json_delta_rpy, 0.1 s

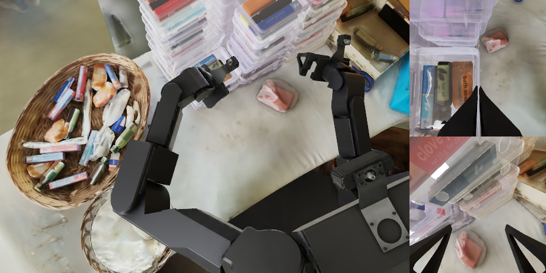R 444 -230 134, 78 -1 -63, -33 -86 -40, 99. L 467 70 161, 9 -47 -88, -99 -17 -1, 2. Camera 97 282 1243, 23 -11 -97, -42 -91 0

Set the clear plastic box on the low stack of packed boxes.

{"left": {"position": {"x": 0.0, "y": -0.4, "z": -0.9}, "grip": 0.00}}
